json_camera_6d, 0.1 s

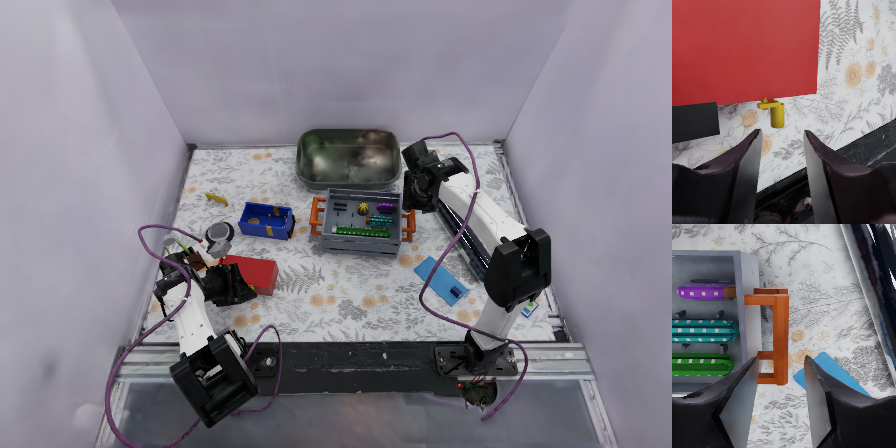R 220 -45 991, 7 7 100, 99 7 -7, 39. L -234 182 947, 52 -5 85, 84 -18 -52, 35. Camera 975, -1 -54 -84
{"right": {"position": [0.220, -0.045, 0.991], "rotation": [0.077, -0.995, 0.064, 0.995, 0.072, -0.073], "gripper": 0.039}, "left": {"position": [-0.234, 0.182, 0.947], "rotation": [-0.174, -0.983, 0.054, 0.835, -0.177, -0.521], "gripper": 0.035}}

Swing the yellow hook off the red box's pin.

{"right": {"position": [0.220, -0.045, 0.991], "rotation": [0.077, -0.995, 0.065, 0.995, 0.072, -0.074], "gripper": 0.039}, "left": {"position": [-0.233, 0.180, 0.957], "rotation": [-0.166, -0.985, 0.050, 0.850, -0.169, -0.499], "gripper": 0.035}}
